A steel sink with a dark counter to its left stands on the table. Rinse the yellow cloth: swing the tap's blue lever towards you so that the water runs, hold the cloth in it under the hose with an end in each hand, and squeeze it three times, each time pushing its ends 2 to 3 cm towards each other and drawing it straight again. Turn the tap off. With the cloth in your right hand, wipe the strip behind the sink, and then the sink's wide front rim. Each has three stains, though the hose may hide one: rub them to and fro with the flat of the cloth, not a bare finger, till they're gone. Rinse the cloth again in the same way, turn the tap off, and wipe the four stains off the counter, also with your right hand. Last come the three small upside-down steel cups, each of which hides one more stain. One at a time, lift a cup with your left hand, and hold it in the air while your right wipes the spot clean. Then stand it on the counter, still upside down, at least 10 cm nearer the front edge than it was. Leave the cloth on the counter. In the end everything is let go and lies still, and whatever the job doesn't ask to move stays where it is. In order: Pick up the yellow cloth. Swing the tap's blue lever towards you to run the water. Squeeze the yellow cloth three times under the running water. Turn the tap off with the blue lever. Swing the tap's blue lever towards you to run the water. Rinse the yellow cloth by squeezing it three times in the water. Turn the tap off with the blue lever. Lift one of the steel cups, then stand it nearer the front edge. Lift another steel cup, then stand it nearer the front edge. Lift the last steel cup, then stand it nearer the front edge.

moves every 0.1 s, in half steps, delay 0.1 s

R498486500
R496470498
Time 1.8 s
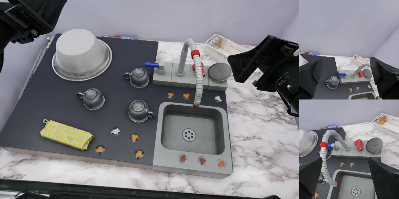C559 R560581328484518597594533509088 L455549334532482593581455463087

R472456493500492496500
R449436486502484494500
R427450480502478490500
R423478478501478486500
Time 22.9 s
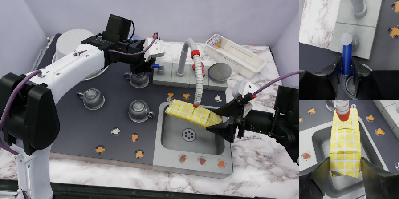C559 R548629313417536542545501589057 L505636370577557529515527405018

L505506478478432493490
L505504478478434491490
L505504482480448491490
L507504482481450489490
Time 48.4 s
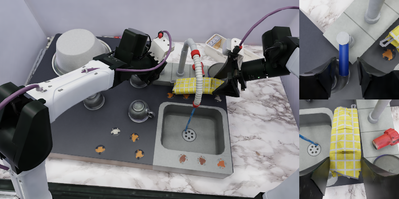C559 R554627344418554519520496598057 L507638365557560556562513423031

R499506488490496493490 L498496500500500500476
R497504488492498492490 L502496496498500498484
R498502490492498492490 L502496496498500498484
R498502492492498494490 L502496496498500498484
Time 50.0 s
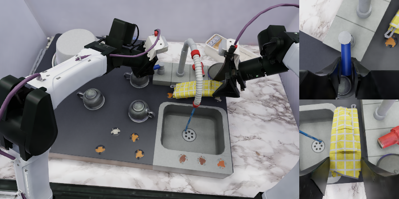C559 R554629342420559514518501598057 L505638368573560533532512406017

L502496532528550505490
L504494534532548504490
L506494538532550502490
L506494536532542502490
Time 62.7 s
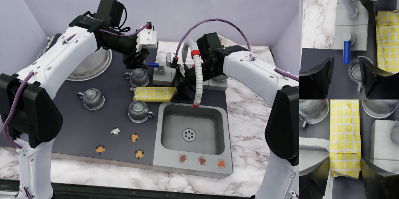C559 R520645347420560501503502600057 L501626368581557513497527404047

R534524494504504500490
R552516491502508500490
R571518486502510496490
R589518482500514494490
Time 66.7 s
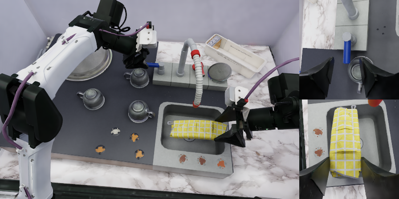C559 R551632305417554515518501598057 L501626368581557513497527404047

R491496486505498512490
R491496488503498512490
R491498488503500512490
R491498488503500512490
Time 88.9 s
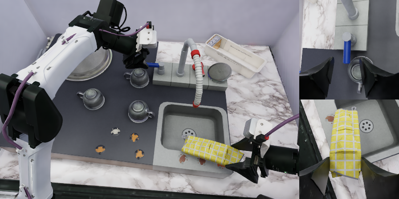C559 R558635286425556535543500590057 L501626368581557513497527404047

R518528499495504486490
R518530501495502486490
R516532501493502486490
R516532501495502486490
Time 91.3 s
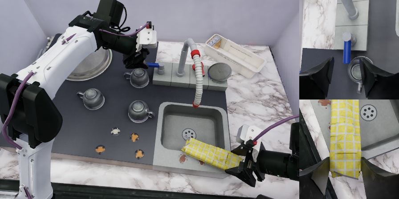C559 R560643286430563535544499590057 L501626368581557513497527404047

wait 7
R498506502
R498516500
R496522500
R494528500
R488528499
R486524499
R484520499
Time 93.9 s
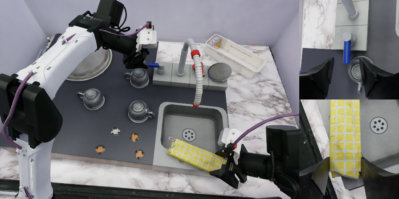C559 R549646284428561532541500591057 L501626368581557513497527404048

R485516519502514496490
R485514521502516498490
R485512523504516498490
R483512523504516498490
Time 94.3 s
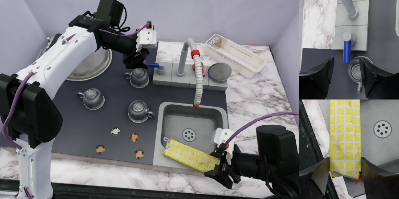C559 R545646284428562531541501591057 L501626368581557513497527404048

R481512523506516498490
R481512525506516498490
R481512527506516498490
R479512527504518498490
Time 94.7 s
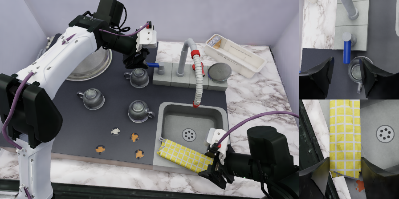C559 R541646284428562532541501591057 L501626368581557513497527404048

R477510527504516500490
R475510527506516500490
R477510527506518500490
R473510527508518500490
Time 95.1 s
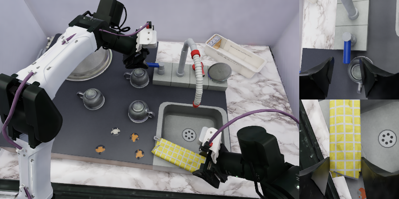C559 R537646284429562532542502591057 L501626368581557513497527404048

R473510527508518502490
R471508527508518502490
R471508529506518502490
R469508528506518502490
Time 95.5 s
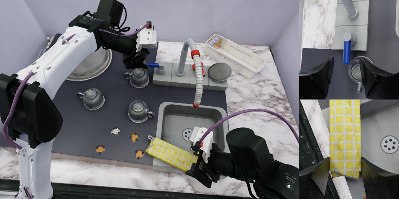C559 R532646285429563533543501590057 L501626368581557513497527404048

R469506528506518502490
R473506523506516502490
R477506523504516502490
R483504521504516500490
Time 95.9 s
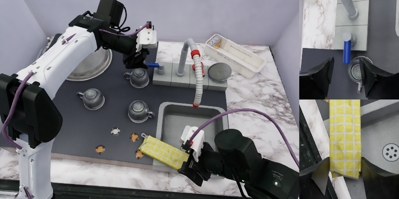C559 R526647286429561535544500590057 L501626368581557513497527404048

R487504519504516500490
R495494516502514498490
R499484514502514500490
R503476514502512500490
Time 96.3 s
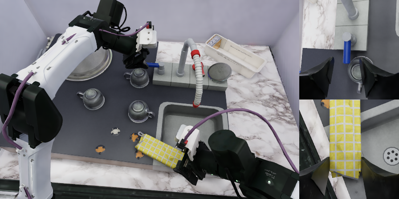C559 R523647287430561536546500589057 L501626368581557513497527404048

R503472514502512500490
R503474514504510500490
R501476516506510502490
R501480516508510502490
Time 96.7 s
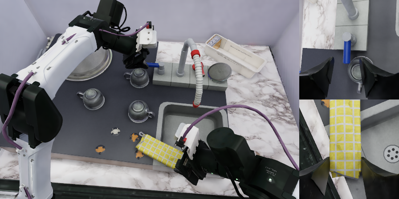C559 R524646287431564535546502589057 L501626368581557513497527404048

R499482518508510504490
R497480518508510504490
R497480520510510505490
R495480518508508506490
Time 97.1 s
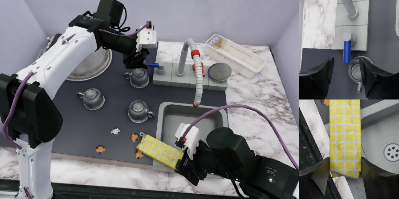C559 R524646286432565535547502588057 L501626368581557513497527404048

R495482516508506506490
R495482512506504506490
R495486510506502506490
R494488506504500504490
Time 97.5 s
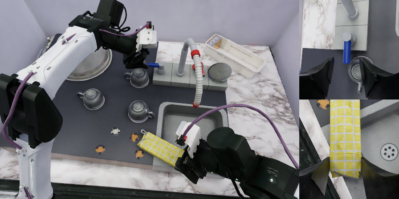C559 R524645288433564538550500587057 L501626368581557513497527404048

R494494502
hold
hold
hold
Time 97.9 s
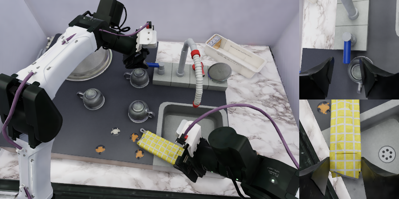C559 R524643289432562540550499587057 L501626368581557513497527404048

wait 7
R502504500
R502506500
R502514500
R502522500
R508530500
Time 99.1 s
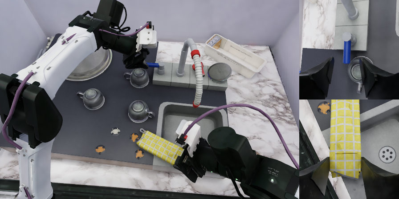C559 R523643289432561540550499587057 L501626368581557513497527404048

R516540497
R528546493
R535544488
R544532490
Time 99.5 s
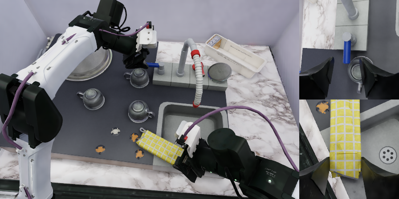C559 R523645289432561540550499587057 L501626368581557513497527404048

R549528488498494496490
R557534481494492494490
R563542475492488490490
R563548469489486489490
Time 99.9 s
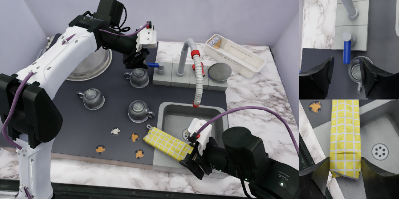C559 R530643291431557545553498585057 L501626368581557513497527404048

R558548463487484489490
R554548459485484489490
R552548457485484489490
R548546458486484491490
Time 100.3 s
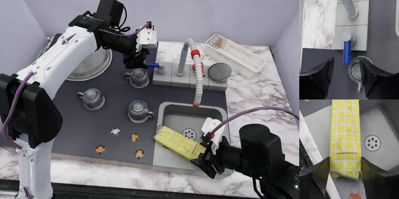C559 R538643292432558545553496585057 L501626368581557513497527404048

R546542460486484493490
R542538460486482495490
R538534460486482497490
R532528458488482499490
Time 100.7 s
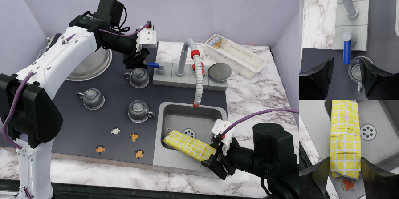C559 R546645291434560544553496585057 L501626368581557513497527404048

R530520458490482500490
R530518460490482500490
R530516460490482500490
R526516461490482500490
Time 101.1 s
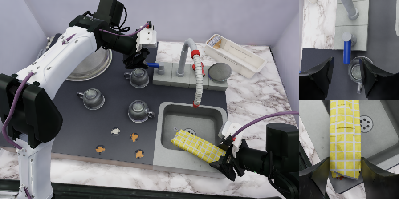C559 R552646291434561544552495585057 L501626368581557513497527404048

R524518459488482503490
R520518457488484503490
R518518457486484503490
R512518457486486503490
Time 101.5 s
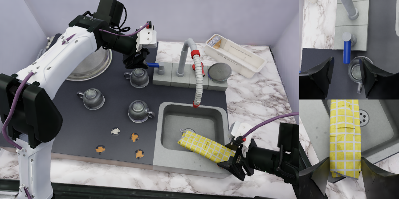C559 R558646291433561543549494587057 L501626368581557513497527404048

R510518457486488503490
R504520460486490503490
R502520460486492503490
R498504462486494505490
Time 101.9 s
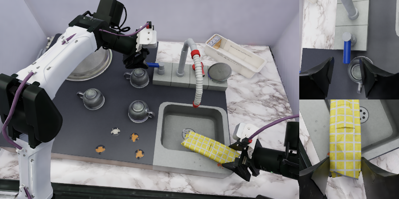C559 R560646290432561541546493588057 L501626368581557513497527404048

R500490462486496505490
R500462464486496509490
R496438466489496513490
R485424477491496516490
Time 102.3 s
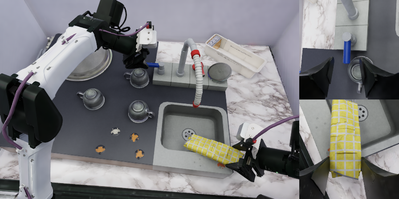C559 R563642290433562540546492588057 L501626368581557513497527404048

R471420483491494520490
R446440503491494524490
R431456523489494529490
R424472536487498529490
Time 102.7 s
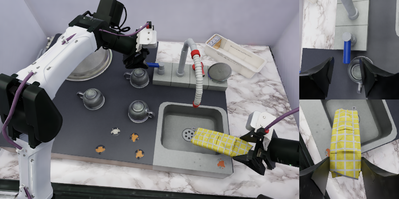C559 R562631292432562541544490589057 L501626368581557513497527404048

R442478537489504527490
R454486542493508520490
R464494540495508516490
R466500536495506514490
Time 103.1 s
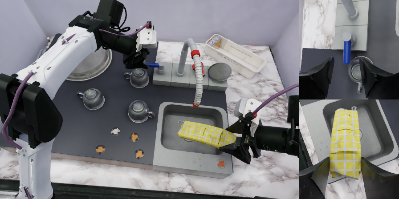C559 R554629299427557538543496590057 L501626368581557513497527404048

R471508527493504510490
R479514521492504508490
R483516513492504506490
R486518509492502506490
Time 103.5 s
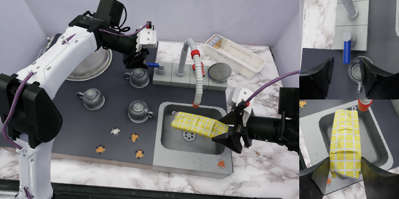C559 R550627304425554539544496590057 L501626368581557513497527404048

R486520505490502506490
R486524503490500504490
R486526501490500504490
R490524496490500504490
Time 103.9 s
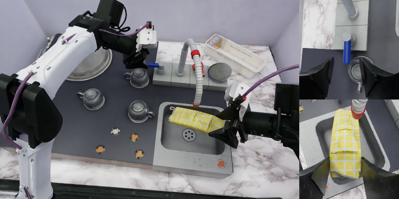C559 R548627308425552540545495589057 L501626368581557513497527404048

R494524490488500503490
R495526486488500503490
R497526484488500503490
R497524484488500503490
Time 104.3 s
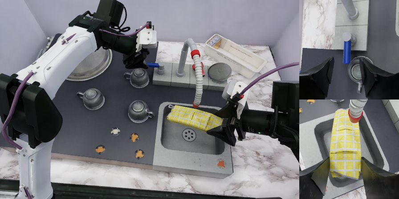C559 R547627309425552541545495589057 L501626368581557513497527404048

R497526482488500503490
R497524482490498502490
R497520484492498502490
R498508490
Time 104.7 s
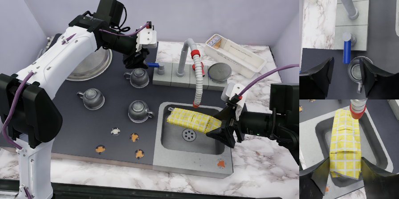C559 R547629308425553539546498589057 L501626368581557513497527404048

R498500494
R498498496
R498498496
R498498496
R498498496
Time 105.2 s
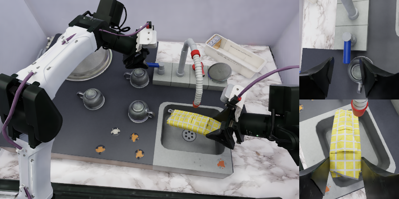C559 R547630307425553539546499589057 L501626368581557513497527404048

R498498496
hold
hold
hold
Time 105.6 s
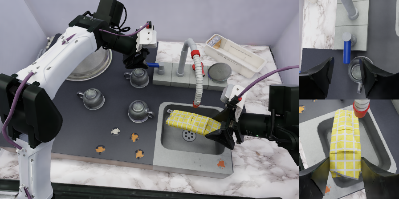C559 R546630307424552538545500589057 L501626368581557513497527404048

hold
hold
hold
hold
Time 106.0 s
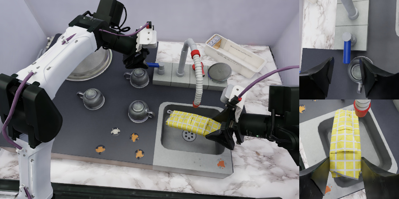C559 R546630307424552538545501589057 L501626368581557513497527404048

hold
R508498494
R513498485500498498490
R526496469500496496490
R538494456500492496490
R545492446500490494490
R545486440500486494490
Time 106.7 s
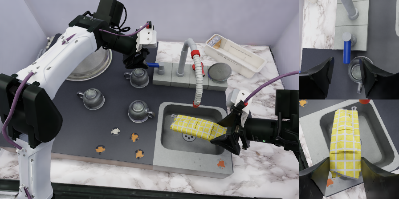C559 R551631303425554537545502589057 L501626368581557513497527404048

R539480438502484496490
R535478436504482496490
R531486436502482498490
R529492434500480498490
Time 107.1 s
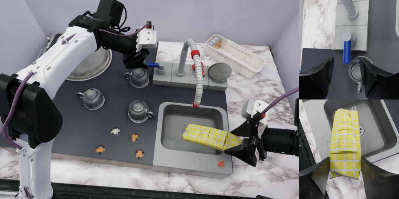C559 R559630295426557535543501590057 L501626368581557513497527404048

R525510443500482498490
R518522449500482498490
R506520462502484498490
R498532468498486500490
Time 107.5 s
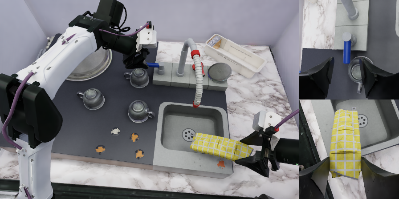C559 R564632289426558533539498592057 L501625368581557513497527404048

R497538474494490500490
R499540478492494500490
R501536484492496498490
R505532490494498496490
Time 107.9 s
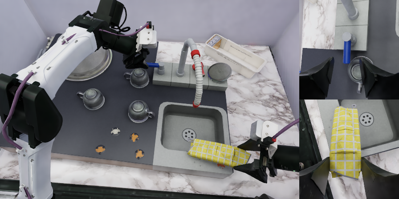C559 R564636286424558530535498593057 L501625368581557513497527404048

R506528492494498496490
R506526492494498496490
R506528492494498496490
R506530492494498496490
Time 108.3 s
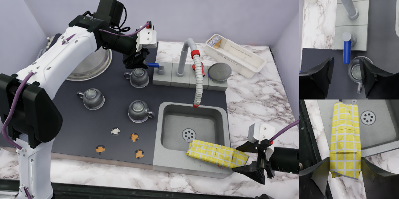C559 R563639286424558530535498594057 L501625368581557513497527404048

R506526492494498496490
R506520494494498496490
R506516494494498496490
R506514492494498496490
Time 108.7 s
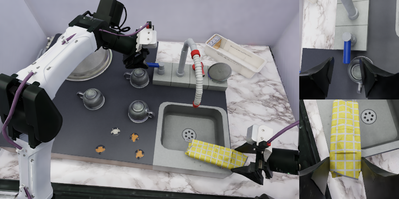C559 R564641286424558530535497594057 L501625368581557513497527404048

R505514490492498496490
R505512490492498496490
R504512490492498496490
R502508492
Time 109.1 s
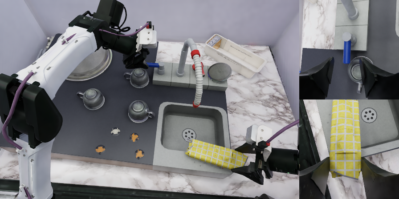C559 R564642286425559529534498594057 L501625368581557513497527404048

R502504494
R500500496
hold
hold
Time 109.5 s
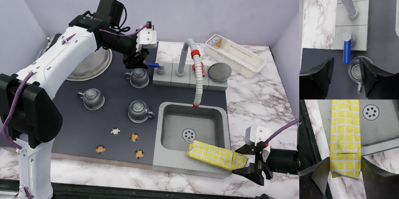C559 R564643285425560528534499594057 L501625368581557513497527404048

hold
hold
hold
hold
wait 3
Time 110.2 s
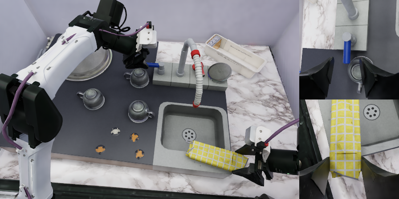C559 R564643285425560527534500594057 L501625368581557513497527404048

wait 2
R500502502
R500504502
R500512502
R500520502
R500528502
R500532504
R500526508
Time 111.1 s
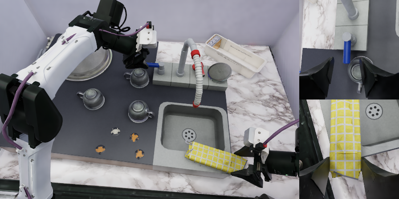C559 R564645284425560526534502594057 L501625368581557513497527404048

R498522510
R495516512
R493516512506500498490
R489514515508500498490
